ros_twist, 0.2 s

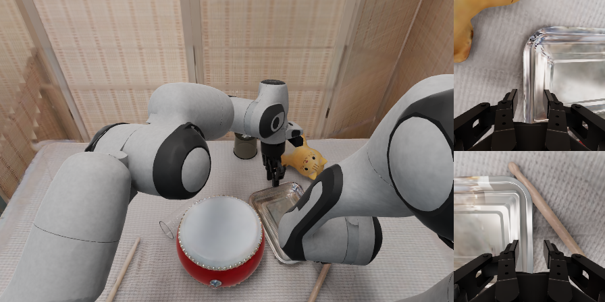R 318 -245 63, 8 1 -100, -96 -28 -8, 34. L 575 -169 65, -22 -6 -97, -93 -28 23, 34. Camera -86 -2 834, 72 -2 -69, -3 -100 -1

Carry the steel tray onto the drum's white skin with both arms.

right_twist: {linear: {x: 0.002, y: 0.001, z: -0.022}, angular: {x: 0.00, y: 0.00, z: 0.00}}
right_gripper: {position: 0.034}
left_twist: {linear: {x: -0.008, y: 0.000, z: -0.037}, angular: {x: 0.00, y: 0.00, z: 0.00}}
left_gripper: {position: 0.034}
